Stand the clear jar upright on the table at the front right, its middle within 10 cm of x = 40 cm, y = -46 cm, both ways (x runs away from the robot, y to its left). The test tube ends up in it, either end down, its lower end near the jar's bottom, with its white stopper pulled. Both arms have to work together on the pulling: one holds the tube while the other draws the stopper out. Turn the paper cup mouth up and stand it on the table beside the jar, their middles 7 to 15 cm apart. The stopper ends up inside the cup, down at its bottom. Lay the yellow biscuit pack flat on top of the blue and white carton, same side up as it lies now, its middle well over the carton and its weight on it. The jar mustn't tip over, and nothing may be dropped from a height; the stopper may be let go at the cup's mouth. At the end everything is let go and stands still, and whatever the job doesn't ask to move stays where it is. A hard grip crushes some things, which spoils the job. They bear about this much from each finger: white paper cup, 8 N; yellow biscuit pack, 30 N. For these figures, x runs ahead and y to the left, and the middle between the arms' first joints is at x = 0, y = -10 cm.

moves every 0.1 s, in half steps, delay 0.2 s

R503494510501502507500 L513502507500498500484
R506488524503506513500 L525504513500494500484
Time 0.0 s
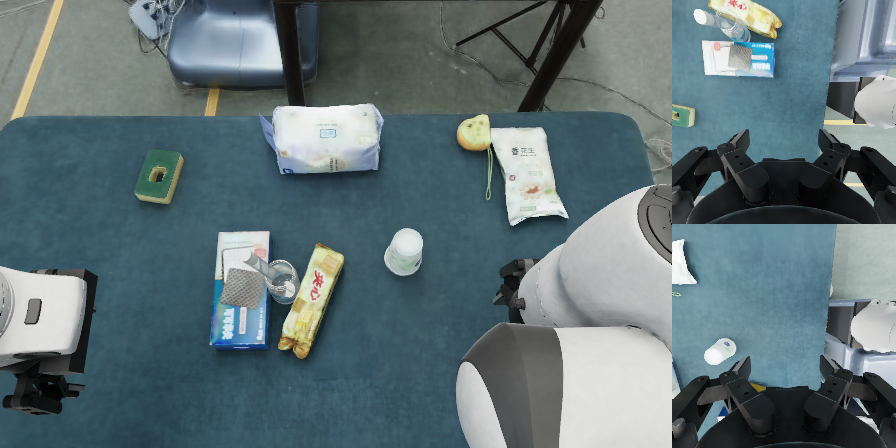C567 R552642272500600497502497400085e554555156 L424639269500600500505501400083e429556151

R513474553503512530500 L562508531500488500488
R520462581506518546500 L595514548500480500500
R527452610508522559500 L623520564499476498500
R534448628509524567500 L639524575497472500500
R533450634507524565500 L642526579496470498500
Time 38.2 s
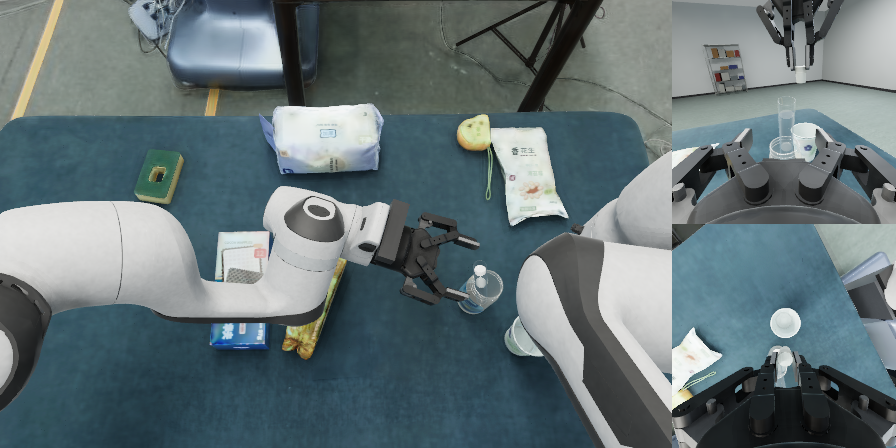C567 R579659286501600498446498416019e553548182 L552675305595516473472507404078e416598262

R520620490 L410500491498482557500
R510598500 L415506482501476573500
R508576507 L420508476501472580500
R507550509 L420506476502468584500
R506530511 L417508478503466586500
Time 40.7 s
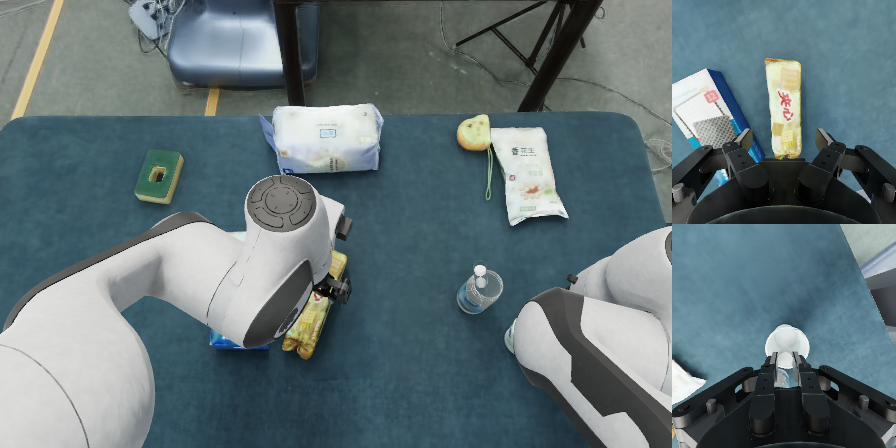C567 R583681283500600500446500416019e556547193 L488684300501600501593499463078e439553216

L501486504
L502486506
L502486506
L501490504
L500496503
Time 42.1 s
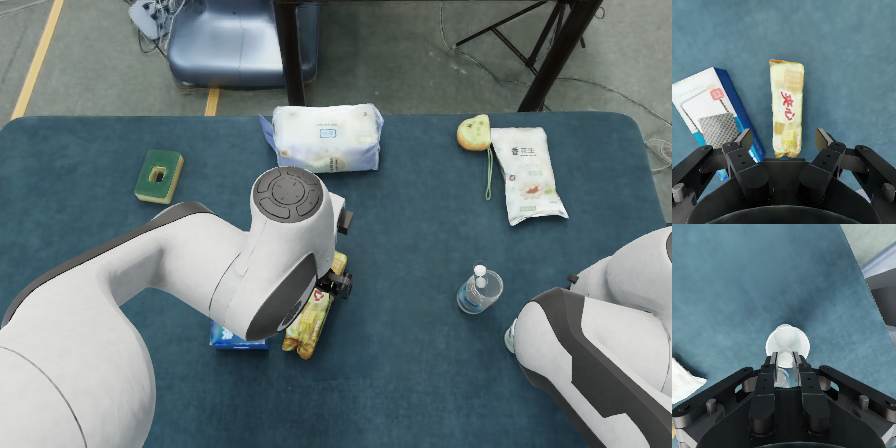C567 R583681283500600500446500416019e556547194 L488683300499600500594501465078e440554218

R503562500 L515606506
R504570505 L512608506
R505560506 L511602507
R505546509 L509594508
R505530509499498498514 L509574511
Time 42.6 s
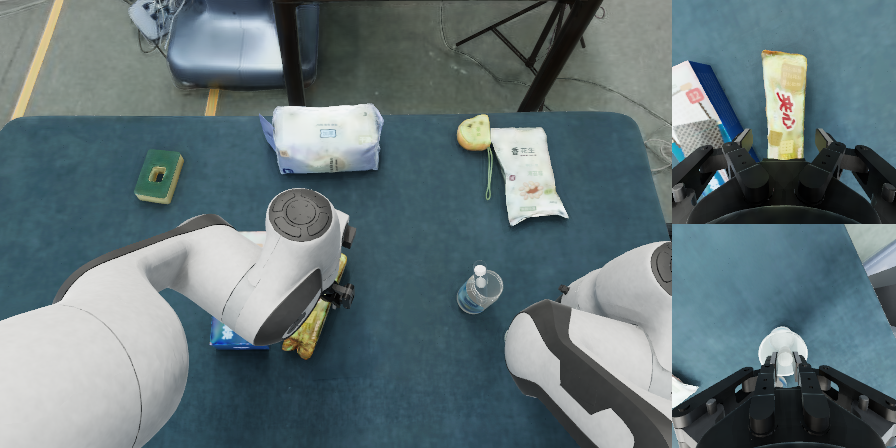C567 R582689281500600500445500417019e557548198 L489700299498600499594502465078e443559226

R503518510500498500513 L509558511504498495500
R504512512500498500513 L511536514504498495500
R504510512 L511520514504498495500
R504510512 L511510514505498496473
R504510512 L511506514505498496473
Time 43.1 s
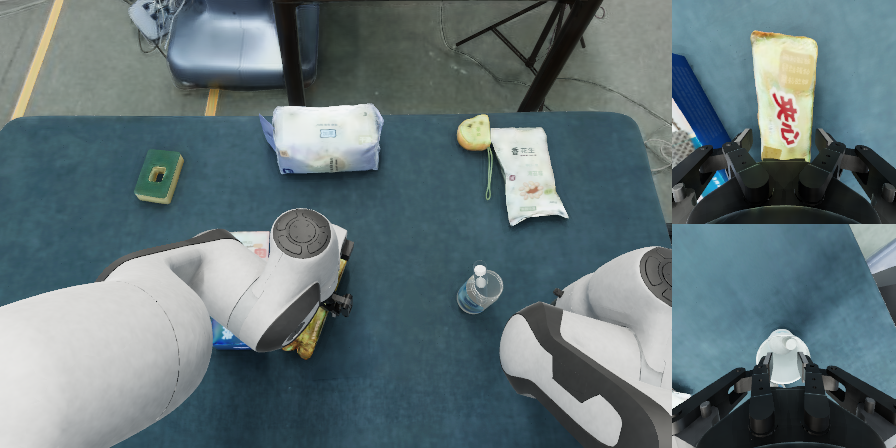C567 R583690281500600500444500417032e558548201 L488708299498600498594501465078e444563232

R503488510 L510506513505500496477
R503464508 L510506513503500498486
R502426503 L507508509502500496495
R501396494 L505508506
R508366481498498501540 L504496505
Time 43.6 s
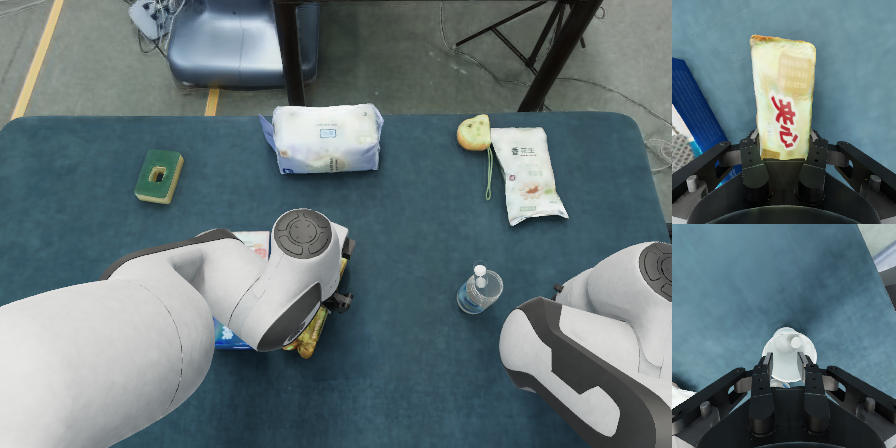C567 R583689284500600501445501417032e557548200 L489708300499600500594501465051e445563233

R514346469500498500540 L502482503
R524338456499498498540 L501456502
R532338447499498496540 L500428500
R532362447499498496533 L498402497
R529386450499500496525 L495384491
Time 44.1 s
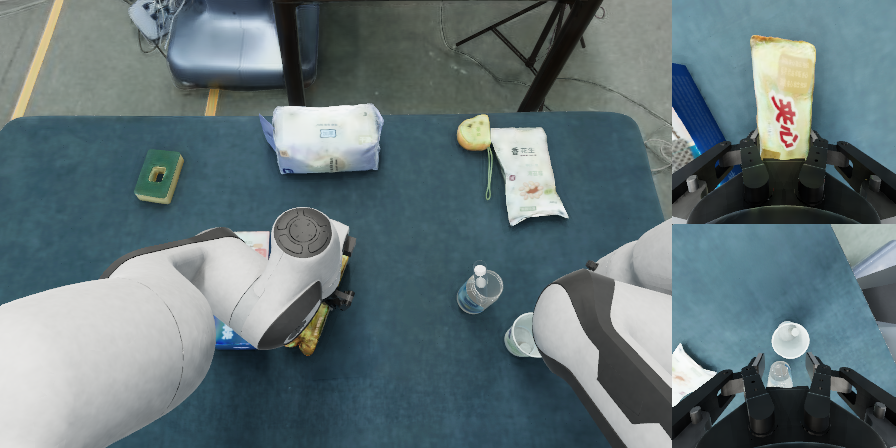C567 R585666284498600501445500417060e555548184 L490706302500600501594500466051e444562231

R521428456496500495516 L493390485
R516462462494500495507 L491404482
R511484469494498495500 L490434477496504501500
R511492471494498495500 L490458477494504499500
R512494473494498495500 L490476475493504501500
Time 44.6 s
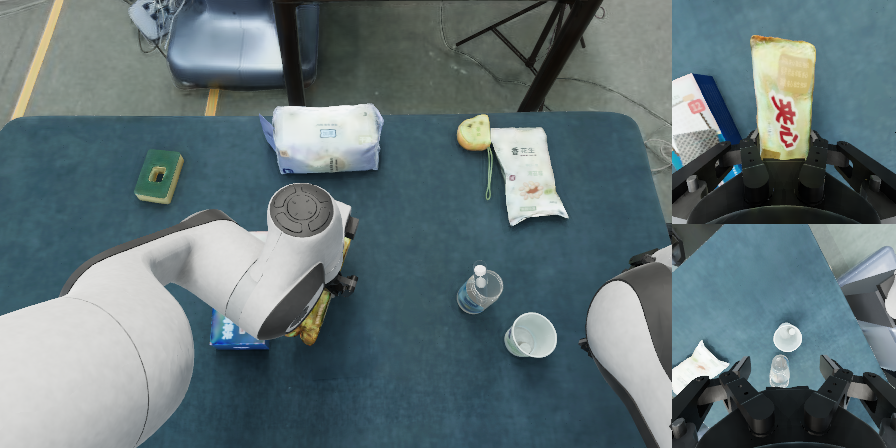C567 R587653281498600503445501417085e553550172 L491692304500600503594501467051e442558225

R512494473494500495500 L490482475493504501500
R510492477496500495500 L492482476493504501500
R506490485 L492482476494504499500
R503492490 L492482481
R498496494 L493484485
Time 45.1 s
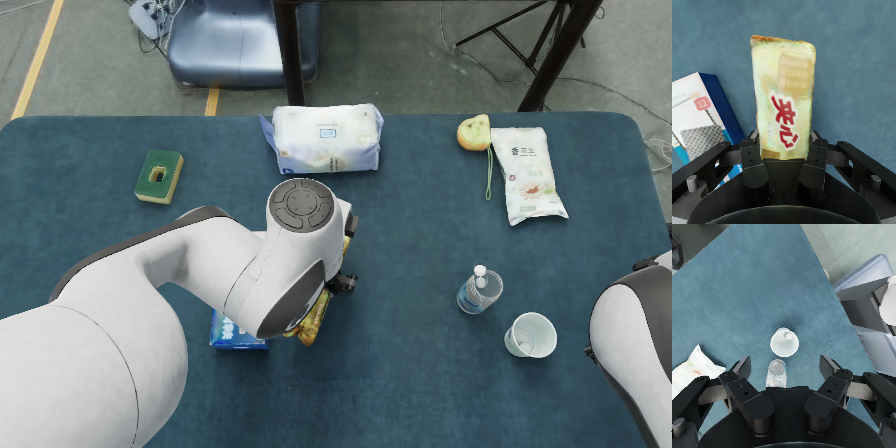C567 R589652278500600500445500416085e552550171 L491691303500600501594501467051e442557223

R495500496 L494490489
R496504498 L495496494
R496506498
R498504501
L501504502
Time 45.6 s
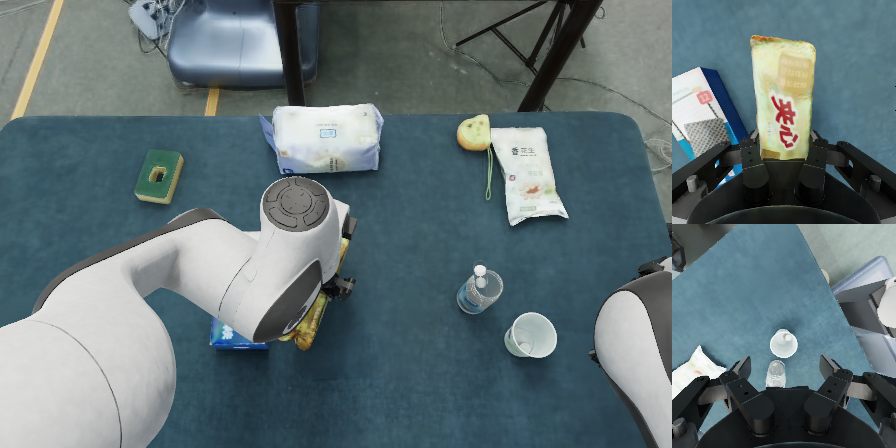C567 R589651277500600500446500416085e552550169 L489688301500600500594500465051e441555220

L502502503
R501500504 L504502505
R501500504 L504502505
R501500504 L504502505
R501500504 L504502505
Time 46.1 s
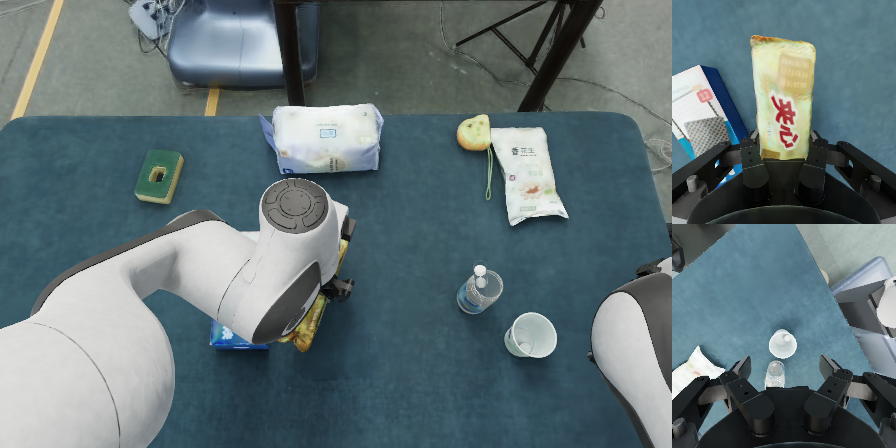C567 R588652277500600500445500416085e552550169 L489688300500600500594500465051e441555220

L504502505
L504502505
L504502505
L491502507500496500500
L479504509500492500500
L445504514500482500500
L415506518500474500500
L388506519500466500500
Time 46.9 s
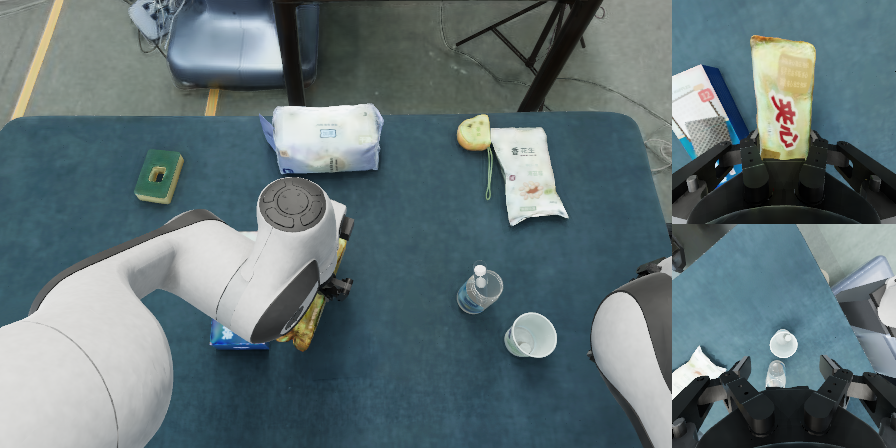C567 R589652277500600500445501416085e552550169 L486689302500600499595500469051e439555220

L373506515501460502500
L372502511503460500500
L376500507503460500500
L402504500503466500500
L423508499504470502500
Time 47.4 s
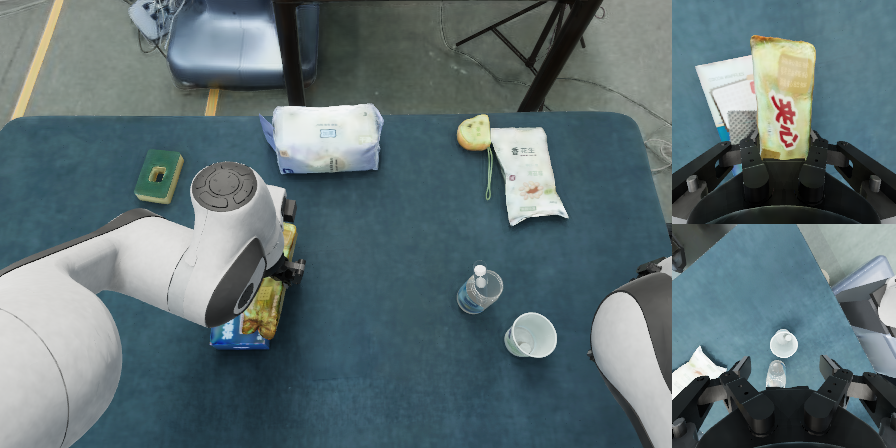C567 R589651277500600501445501416085e552550169 L466691306500600498599500488051e436555221

L457518493504480502500
L483524491503488500500
L495526491503492500500
L499526493503494500500
L499522496501494502500
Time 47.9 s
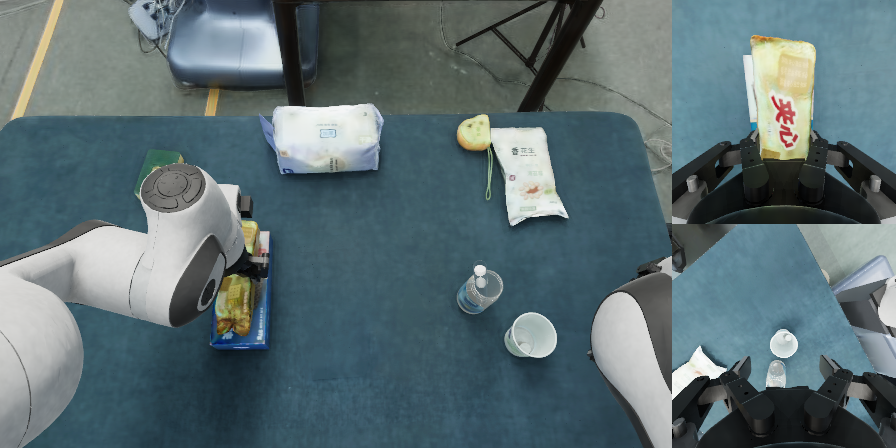C567 R589652277500600500445501416085e552550170 L456694307500600499600500498051e434555221

L499516496
L500510497501494502534
L499510496501496502534
L499510496501496502530
L499510496501496502522
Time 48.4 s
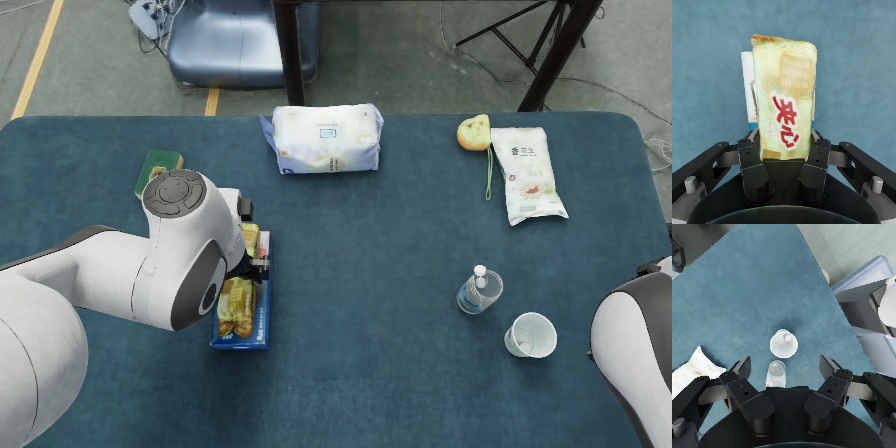C567 R589652277500600500445500416085e552550170 L456695307501600499600499499063e434555222

L499510496501496502513
L498508497501498502505
L499504498
hold
hold
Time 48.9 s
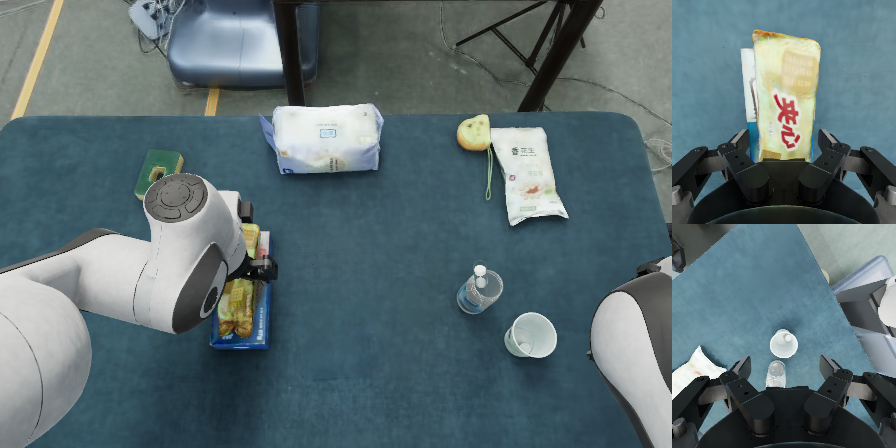C567 R589652277500600500445500416085e552550170 L456696306501600500600499501084e434555223

hold
hold
hold
hold
hold
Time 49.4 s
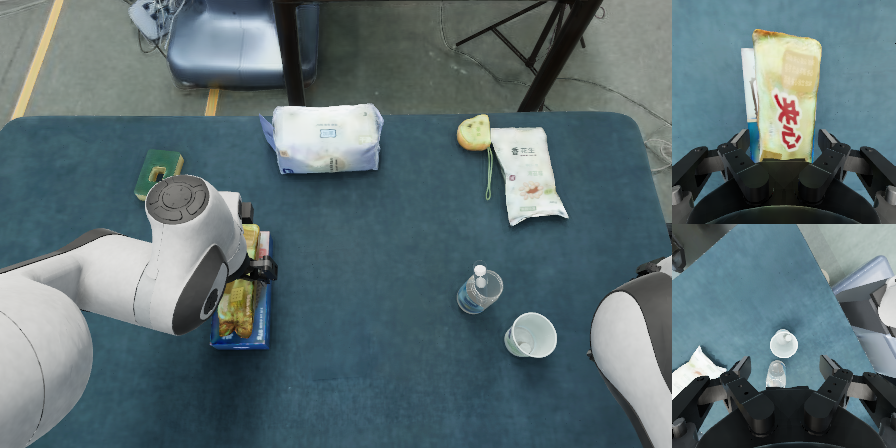C567 R589652278500600500445501416085e552550170 L456696306500600500600500501084e434555222

hold
L500486500
L500474500
L500440500
L499408498
L499380496
L499364493
L503378490
L506400488
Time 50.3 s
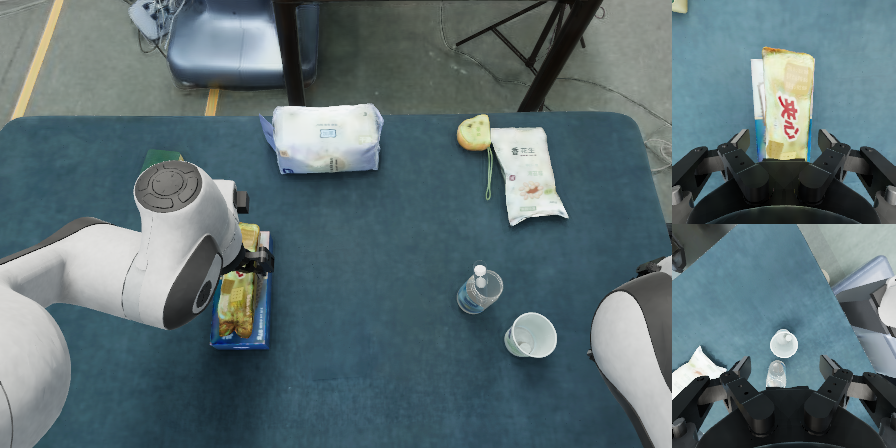C567 R589652278500600500445501416085e552550170 L455681308499600502600501501084e433552214

L509440485495502496500
L509470485494502495500
L510490487492502496500
L510496490492502496500
L510498490492502496500
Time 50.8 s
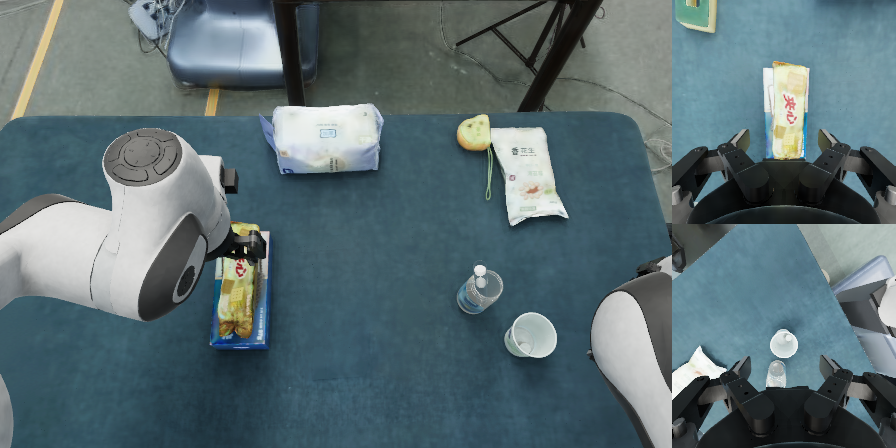C567 R589652278500600500445501416085e552550170 L455671308498600503600502502084e432549206

L511496491494502495500
L511496494495504496500
L507496499
L503496500
hold
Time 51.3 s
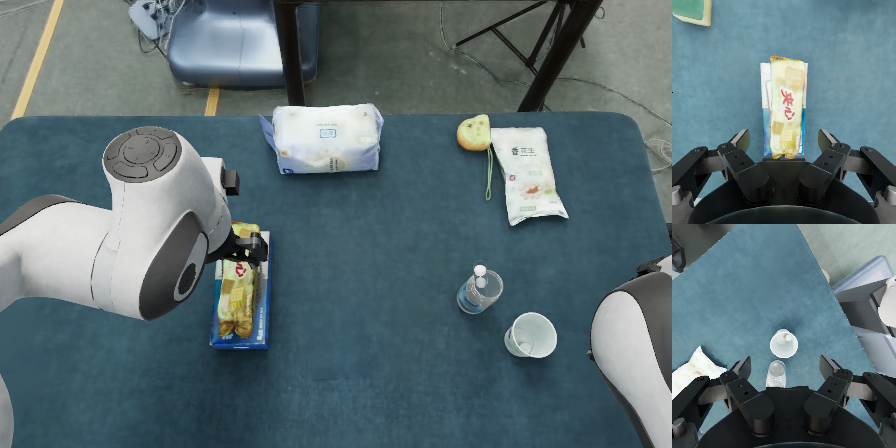C567 R589652278500600500445501416085e552550170 L456671306499600500600501501084e432549206

hold
hold
hold
hold
hold
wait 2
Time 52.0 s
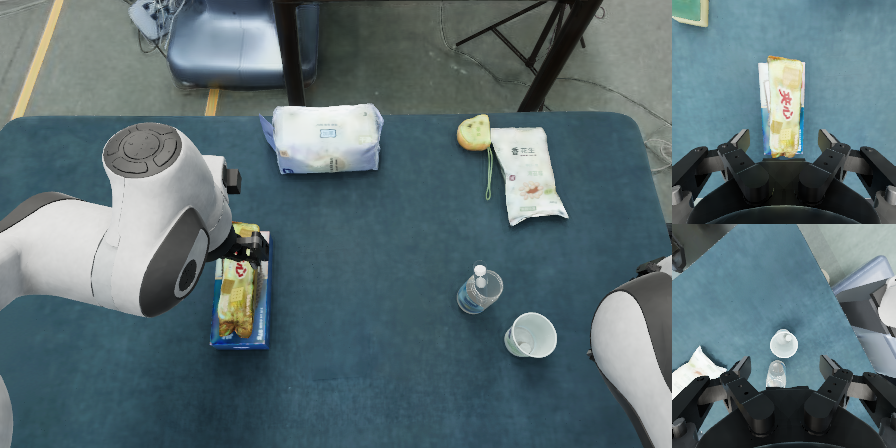C567 R589652278500600500445501416085e552550170 L456671306500600500600500500084e432549206

hold
hold
hold
hold
hold
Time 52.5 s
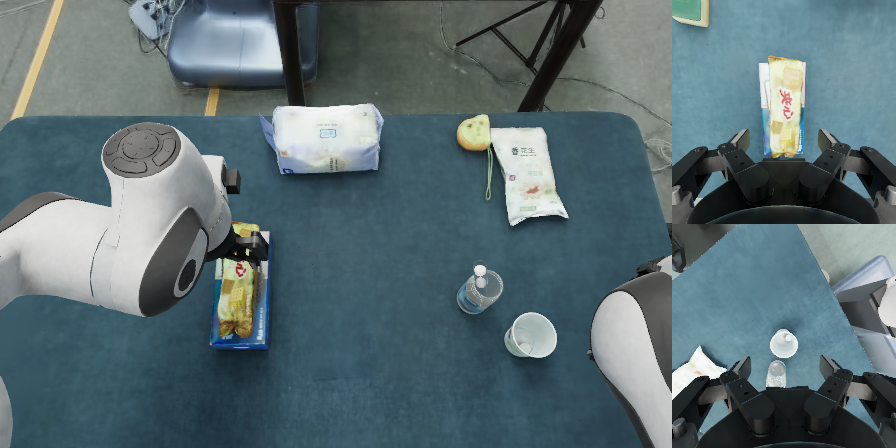C567 R589652278500600500445501416085e552550170 L456671306500600500600500500084e432549206

hold
hold
hold
hold
hold
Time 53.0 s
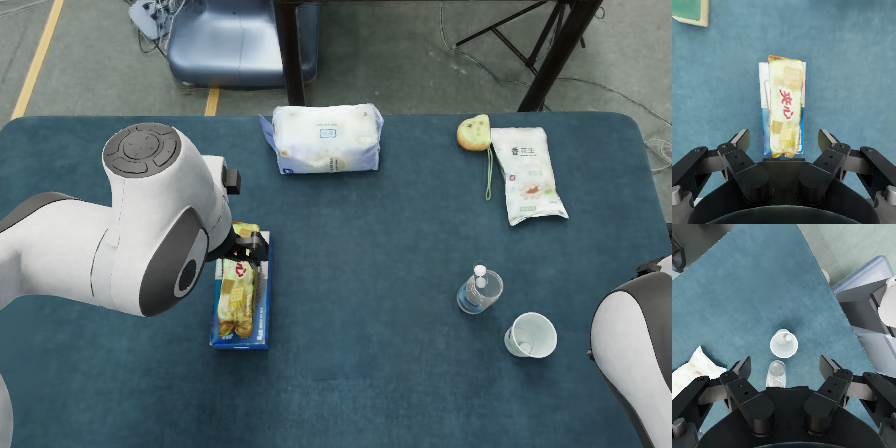C567 R589652278500600500445501416085e552550170 L456671306500600500600500500084e432549206

hold
hold
hold
hold
hold
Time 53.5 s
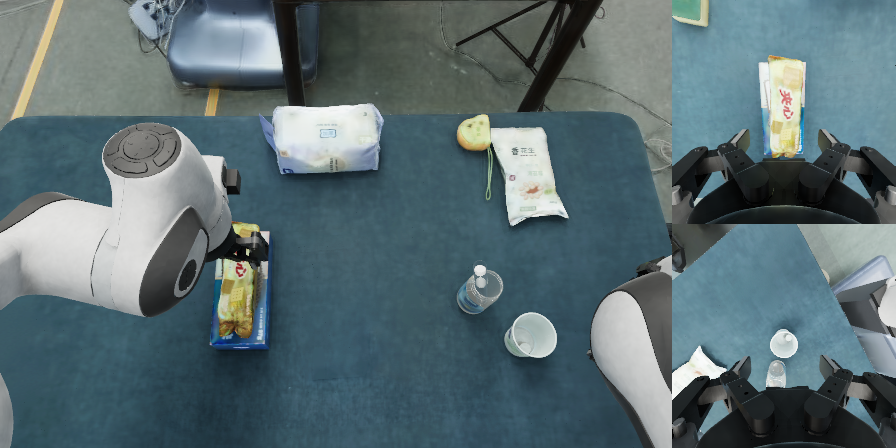C567 R589652278500600500445501416085e552550170 L456671306500600500600500500084e432549206

done
